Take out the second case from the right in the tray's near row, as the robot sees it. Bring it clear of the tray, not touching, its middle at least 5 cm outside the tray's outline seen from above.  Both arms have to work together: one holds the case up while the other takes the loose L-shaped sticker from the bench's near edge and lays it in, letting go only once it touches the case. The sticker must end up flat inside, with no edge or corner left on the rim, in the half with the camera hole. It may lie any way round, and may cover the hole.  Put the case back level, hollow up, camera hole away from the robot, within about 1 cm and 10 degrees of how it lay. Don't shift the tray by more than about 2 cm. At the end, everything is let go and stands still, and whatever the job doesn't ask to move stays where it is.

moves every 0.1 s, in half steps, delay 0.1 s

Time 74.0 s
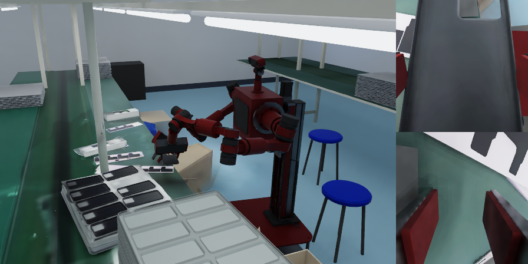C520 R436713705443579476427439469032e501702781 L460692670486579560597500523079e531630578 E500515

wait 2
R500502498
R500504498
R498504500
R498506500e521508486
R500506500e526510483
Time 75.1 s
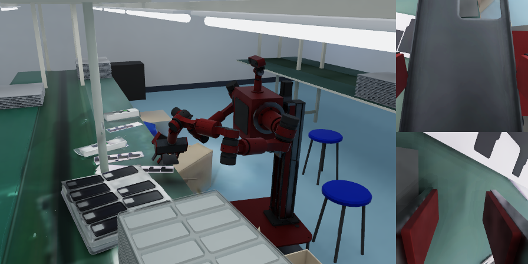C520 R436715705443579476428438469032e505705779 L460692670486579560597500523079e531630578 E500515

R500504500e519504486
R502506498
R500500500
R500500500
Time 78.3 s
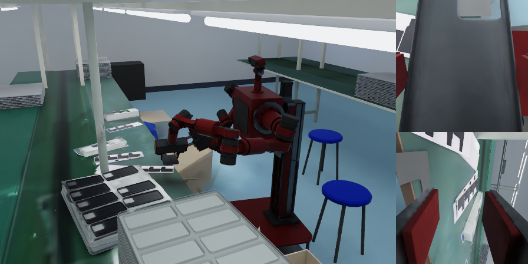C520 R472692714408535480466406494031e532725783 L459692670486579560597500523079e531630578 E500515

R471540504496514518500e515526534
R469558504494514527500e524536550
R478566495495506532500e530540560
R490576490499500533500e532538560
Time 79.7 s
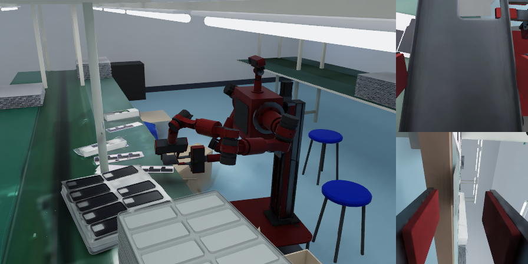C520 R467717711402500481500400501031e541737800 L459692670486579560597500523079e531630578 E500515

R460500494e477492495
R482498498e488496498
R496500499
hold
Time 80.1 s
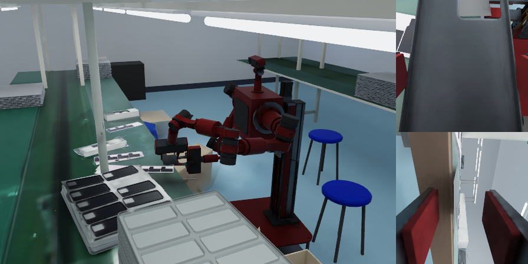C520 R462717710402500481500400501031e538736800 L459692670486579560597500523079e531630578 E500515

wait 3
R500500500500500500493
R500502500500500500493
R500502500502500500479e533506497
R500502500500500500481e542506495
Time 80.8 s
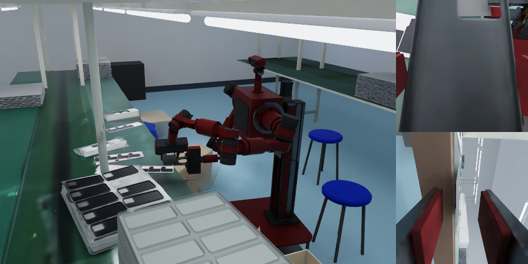C520 R462717710402499481501400500009e539736800 L459692670486579560597500523079e531630578 E500515

R502506502500500498491
R500500500500500500495
hold
hold
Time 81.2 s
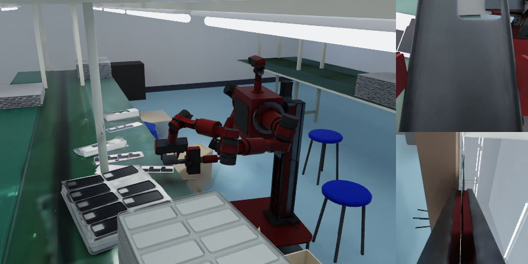C520 R462718710402500481500400501001e542737800 L459692670486579560597500523079e531630578 E500515

hold
R500488500
R500476500
R498454498505490497500
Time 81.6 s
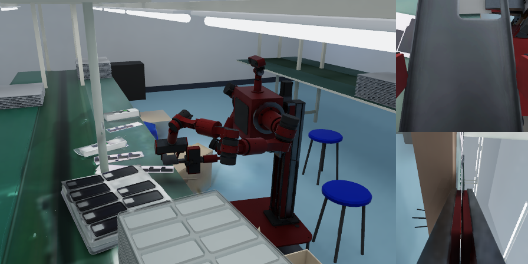C520 R462716710402500481500400500001e543737800 L459692670486579560597500523079e531630578 E500515

R499434496507482495500e502502511
R500426498507476495500e490502518
R502430498510470492500
R501432496510468492500
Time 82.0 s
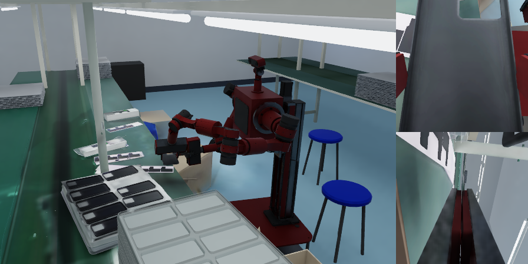C520 R462702709407507464496400491000e538736802 L459692670486579560597500523079e531630578 E500515

R498428498508468491500
R496436497510468492500
R499440496509468494500
R499444496509468494500
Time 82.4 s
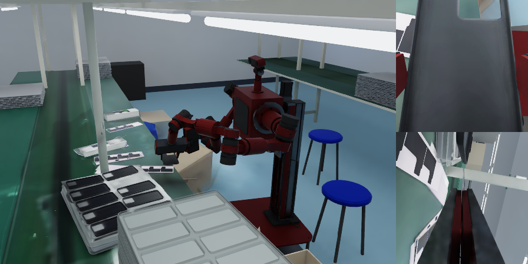C520 R463688708419516443493402482000e522731806 L459692670486579560597500523079e531630578 E500515

R497448495512468492500
R497450495512468492500
R499446496510468492500
R499458496507476495500
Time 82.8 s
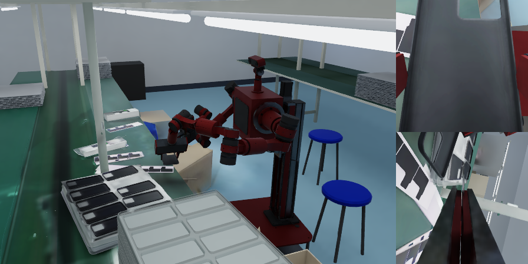C520 R463678706437526427494404472000e506722808 L459692670486579560597500523079e531630578 E500515

R496468497507482497500
R498484500504492499500
R498492502
hold
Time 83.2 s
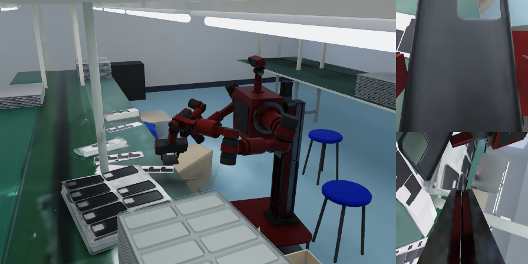C520 R462674706443529423495405468000e498716808 L460692670486579560597500523079e531630578 E500515

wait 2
R494500499e501498496
R478502495505500497500e499492487
R462504494511498494500e495484474
R451506490516494493500e493478464
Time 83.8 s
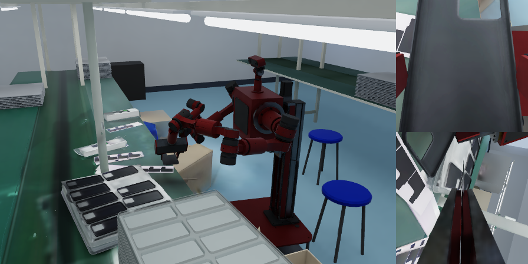C520 R458675706444534424493407464000e498714805 L459692670486579560597500523079e531630578 E500515

R448510485520490492500e493472456
R453514480521484488500e494468450
R463516474519476486500e495462444
R478518467517470485500e497460444
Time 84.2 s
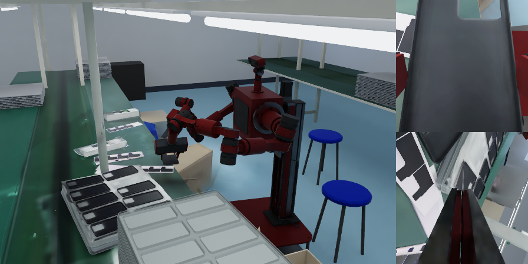C520 R447679702456550425493415448000e496708796 L459692670486579560597500523079e531630578 E500515

R496518460513464484500e498458442
R515514456510458484500e499456445
R530510455505454485500e503456447
R542504456501454486500e504460452
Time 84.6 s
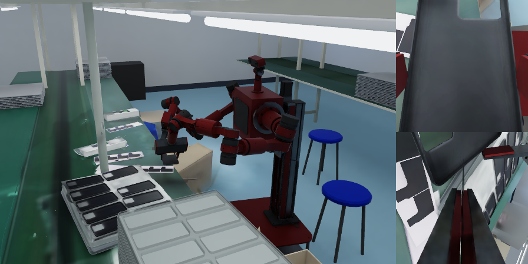C520 R449682694486559421501420440000e496700785 L459692670486579560597500523079e531630578 E500515

R549500461499458487500e504464460
R548496467496464491500e505470468
R538494475495474493500e505480475
R523496486496484497500e503488484
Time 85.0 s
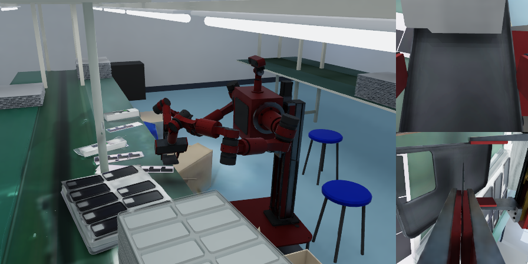C520 R458682687512558419511418443000e497694778 L459692670486579560597500523079e531630578 E500515

R509498494498494500500e501496494
hold
hold
hold
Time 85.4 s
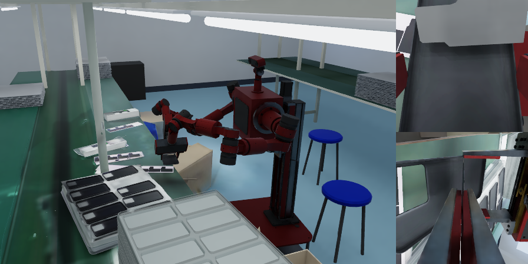C520 R459682686514557419513418444000e498693777 L459692670486579560597500523079e531630578 E500515

hold
R500500500
R498502502499502504500
R498504502
R498506502499502504500
R498506502
R498506502499502504500
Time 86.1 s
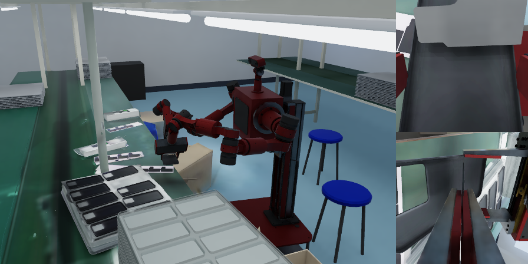C520 R459683686512557418514418445000e499695777 L459692670486579560597500523079e531630578 E500515

R498506502
R498506502
R500506502
R500506502
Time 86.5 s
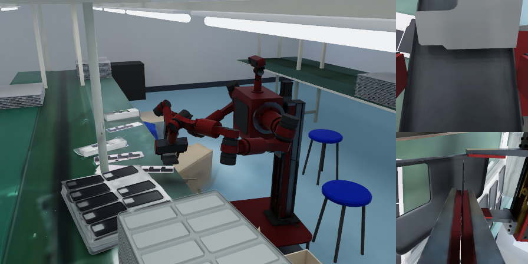C520 R459684686511556418515418445000e499696777 L459692670486579560597500523079e531630578 E500515

R500506502
R500506502
R500506500
R500504500
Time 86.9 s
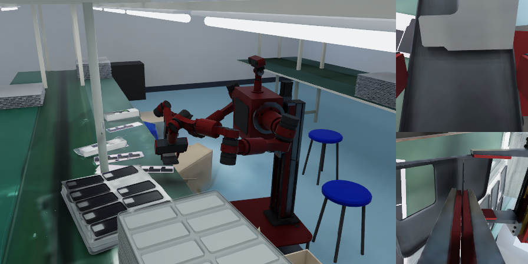C520 R459685686511556418515418445000e500697778 L459692670486579560597500523079e531630578 E500515

R500506500
R498506500
R498506500
R500506500
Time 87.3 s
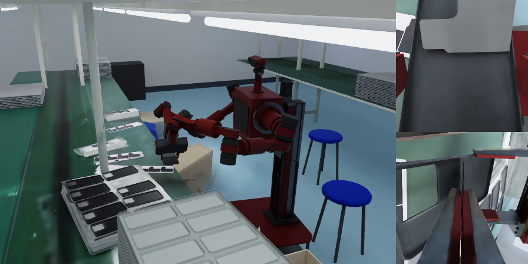C520 R459686686511556418515418445000e500697778 L459692670486579560597500523079e531630578 E500515

R500504500
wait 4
R500500502
R497500504
R495502503
R495504503
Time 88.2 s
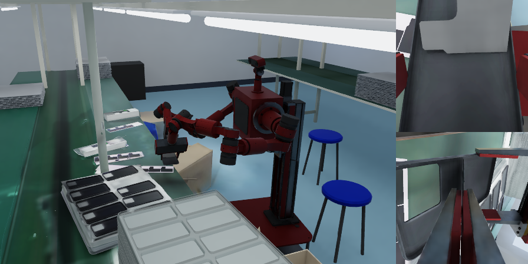C520 R459687687511556418515418446000e500698778 L460692670486579559597500523079e531630578 E500515

R500500500
R500500500
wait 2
R500500500500500500514
R500500500500500500508
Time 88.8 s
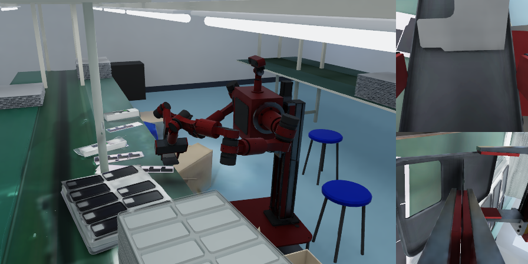C520 R458687687510556418515418445009e500698778 L460693670486579560597500523079e531630578 E500515

hold
hold
hold
hold
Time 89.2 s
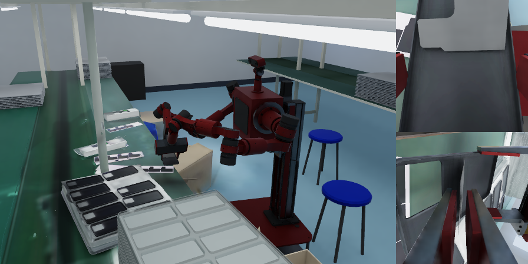C520 R458687687510556418515418445006e500698778 L460693670486579560597500523079e531630578 E500515

hold
R500500500500500500513
R500498500500500500513
hold
hold
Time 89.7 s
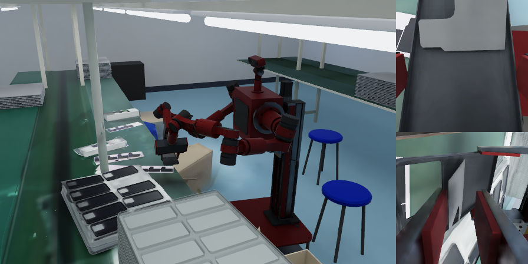C520 R458687687510556418515418445019e500698778 L460693670486579560597500523079e531630578 E500515

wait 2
R500500502500500500506
R500500502500500500506
R498498510
R497498516
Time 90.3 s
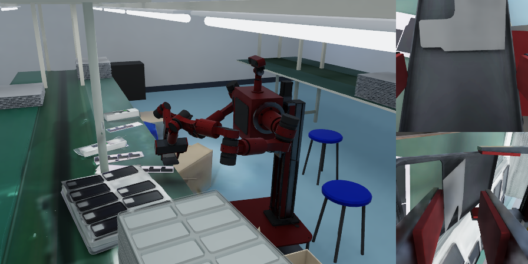C520 R458688688510557418515418445025e500698779 L460693670486579560597500523079e531630578 E500515

R494494521
R493490523
R496490520
R493472535
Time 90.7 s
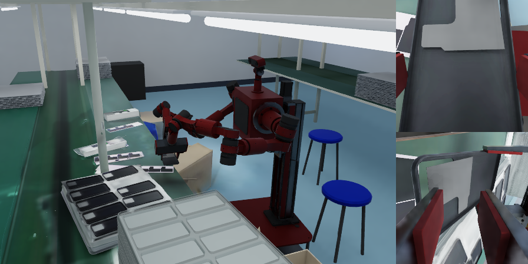C520 R457687692511557418515418445025e498698781 L460693670486579560597500523079e531630578 E500515

R487454554
R486456548
R491468535
R496484518
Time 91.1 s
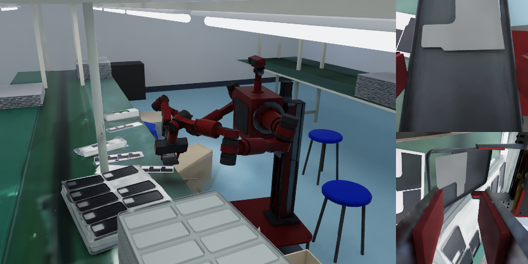C520 R455678701511557418515418445025e494695783 L460693670486579560597500523079e531630578 E500515

R499496506
hold
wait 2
Le500502498
L499502496498496500490e500502498
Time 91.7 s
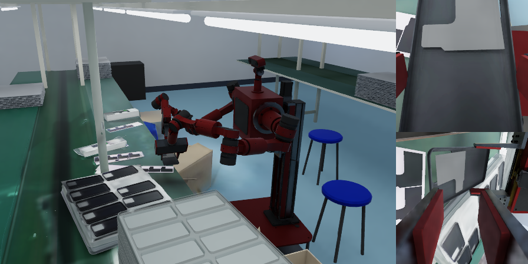C520 R455677702510556418515418445025e493695784 L460692671486579560597500523079e531630578 E500515

L496506491496492497490e500504498
L491508486495486497490e500506498
L489510483493482494490e500508498
L486510481493480494490e500508500
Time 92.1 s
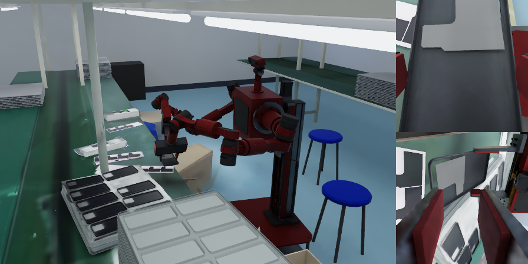C520 R454677702510556418515418445025e493695784 L458694668482582555594498533079e531631577 E500515

L482512478493476496490e500510498
L481510475492472498490e501512496
L479506475492470498490e500512498
L473504472492468498490e500512498
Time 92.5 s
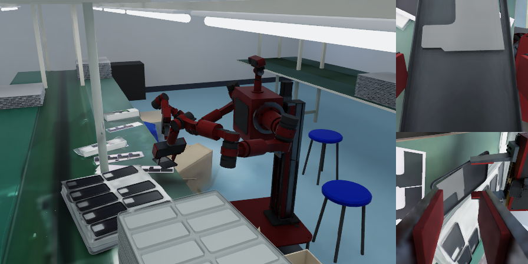C520 R454677702510556418515418445025e493695784 L453696663474585546585498553079e531633577 E500515

L471500471494468501490e500512498
L471496473497466504490e501514496
L470492475499466504490e501514496
L470490475501466506490e500514498
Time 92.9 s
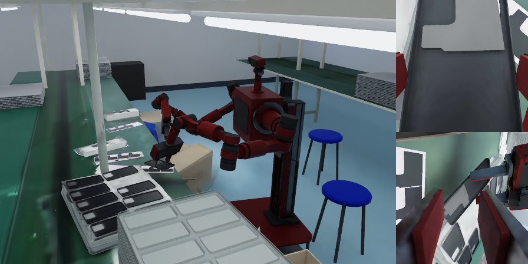C520 R454677702510556418515418445025e493695784 L447695657462586535568500573079e531636576 E500515

L470486477503468507490e501512496
L472484480503470507490e500512498
L475482482504472509490e500510498
L477482485504476509490e500510498
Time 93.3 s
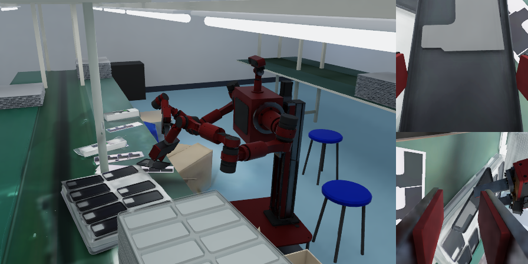C520 R454677702510556418515418445025e493695784 L441692652450583527549501587079e531638576 E500515

L480482488505478507490e500508500
L484484490505482505490e500506500
L489488494503488505490e500504498
L495494497502494502490e500502498
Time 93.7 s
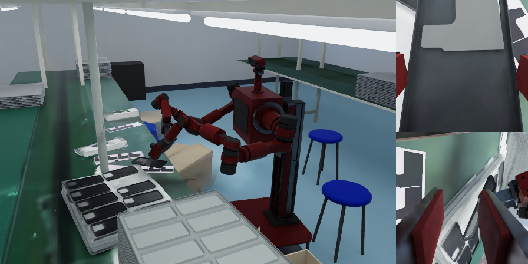C520 R454677702510556418515418445025e493695784 L438689650443579523537500593079e531640575 E500515

L498498500e500502498
L498498500
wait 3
L495502497500496500490e497504504
L476508487500484498490e487506516
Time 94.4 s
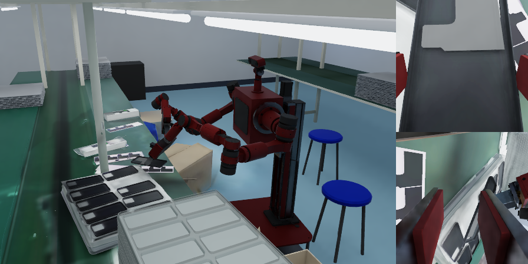C520 R454677702510556418515418445025e493695784 L437689650443579522536500593079e530641577 E500515

L454516474499470496490e473510533
L440522467499458496490e461514549
L434526462499448496490e454520562
L437528460499442496490e452524572
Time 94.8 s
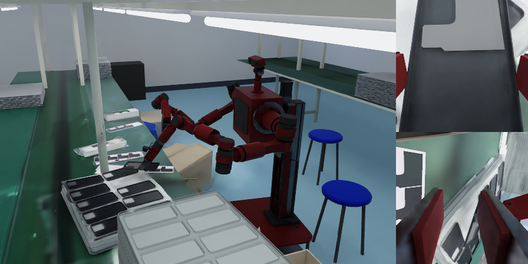C520 R455677702510556418515418445025e493695784 L425693642441581503505499600079e524644585 E500515

L443528459498438500490e453526578
L453526461498440502490e459526579
L468520469497446504490e466524573
L479516475497452504490e472522566
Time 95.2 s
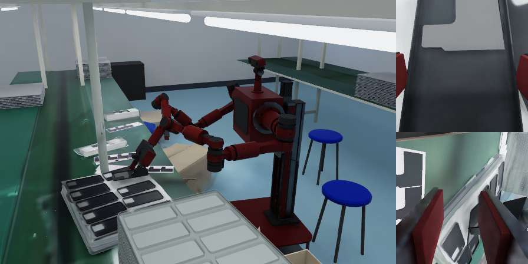C520 R455677702510556418515418445025e493695784 L415698633445580476460500592079e515648600 E500515

L487512483497464504490e481516549
L494508491497480504490e489510530
L498502498500494502490e496504509
hold
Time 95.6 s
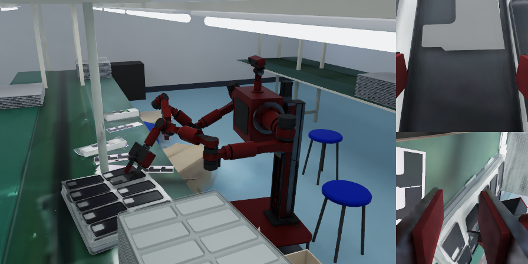C520 R455677702510556418515418445025e493695784 L413699631448579466445500583079e512651608 E500515

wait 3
L500502500
L500504500
L500506500
L500506500
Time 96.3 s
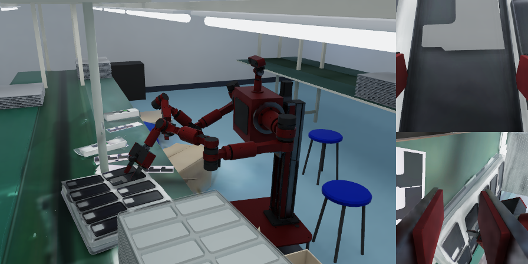C520 R455677702510556418515418445025e493695784 L413700631449579466445500583079e512652608 E500515

L500506500498498500490
L500506500
L502506500
L500506500
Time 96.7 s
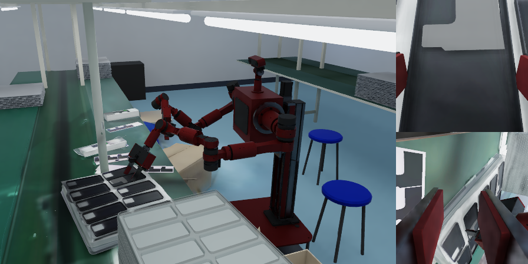C520 R455677702510556418515418445025e493695784 L413701631449579465444500583079e512652608 E500515

L500506500
L500506500
L500506500
L500506500
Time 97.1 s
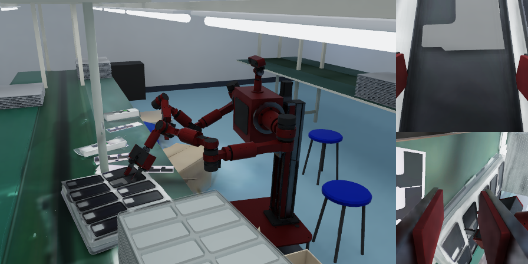C520 R455677702510556418515418445025e493695784 L413703630449579465443501582079e512653608 E500515

L500506500
L500506500
L500506500
L500500500
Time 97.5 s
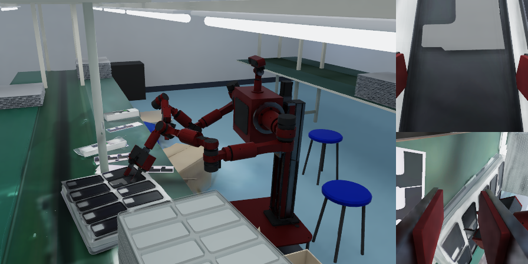C520 R455677702510556418515418445025e493695784 L413703630449578464443500582079e512653608 E500515

L500500500
L502500500
hold
L500500500500500500514
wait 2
